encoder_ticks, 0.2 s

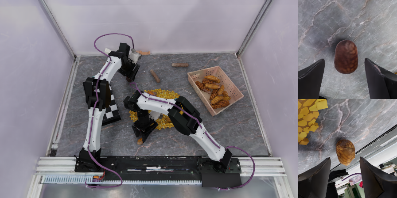R joints 58 138 111 -82 -18 99, 136 76 34, -43 -9 -90, -62 -70 37, 48. L joints -13 146 131 -53 8 19, 534 165 34, 33 -23 -92, -56 -83 1, 62. Camera -153 0 959, 49 4 -87, 1 -100 -4
2704,3623,3315,1114,1845,3179,48,1896,3709,3537,1446,2141,2267,62

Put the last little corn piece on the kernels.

2711,3647,3320,1102,1853,3173,49,1893,3733,3532,1456,2126,2258,62
